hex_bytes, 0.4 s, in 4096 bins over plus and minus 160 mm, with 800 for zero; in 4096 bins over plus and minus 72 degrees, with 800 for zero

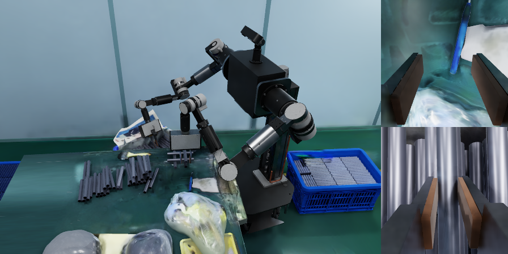R -236 1395 1821, 30 88 -37, -78 0 -62, 14. L -23 1028 1220, 0 100 0, 100 0 9, 36. Camera 1674, 0 56 83, 100 0 0

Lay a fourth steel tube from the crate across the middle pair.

8D78046AA7F0800825FFF8008008008008008007EE
